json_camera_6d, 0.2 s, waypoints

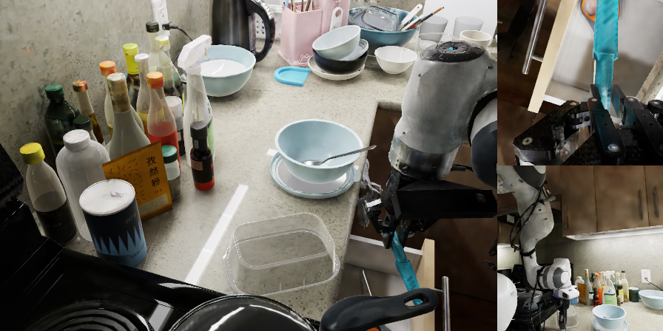R 252 129 732, 0 79 61, -100 3 -3, 20. Camera 593, 0 -79 -61
{"arm": {"position": [0.252, 0.129, 0.732], "rotation": [0.040, 0.611, -0.791, -0.999, 0.025, -0.032], "gripper": 0.020}}

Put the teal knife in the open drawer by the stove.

{"arm": {"position": [0.255, 0.150, 0.757], "rotation": [0.021, 0.611, -0.791, -1.000, 0.013, -0.017], "gripper": 0.000}}
